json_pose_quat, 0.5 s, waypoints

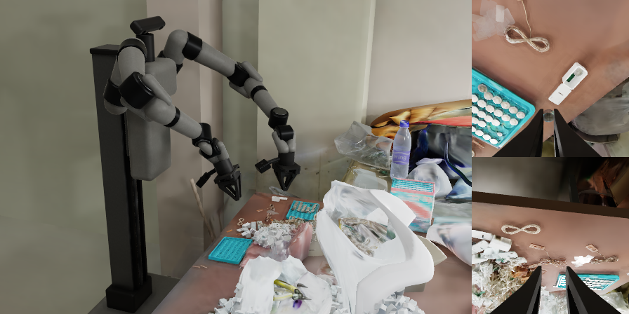R 351 -90 75, 42 5 -91, -11 99 0, 21. L 470 67 61, -2 0 -100, -67 74 1, 9. Camera 927 -1648 819, -33 88 -34, 94 35 0
{"right": {"position": [0.351, -0.090, 0.075], "rotation": [0.214, -0.051, 0.975, 0.012], "gripper": 0.021}, "left": {"position": [0.470, 0.067, 0.061], "rotation": [0.009, 0.361, -0.932, -0.001], "gripper": 0.009}}

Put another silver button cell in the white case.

{"right": {"rotation": [0.208, -0.051, 0.977, 0.014], "gripper": 0.022}, "left": {"position": [0.440, 0.072, 0.059], "rotation": [0.005, 0.216, -0.976, -0.002], "gripper": 0.003}}
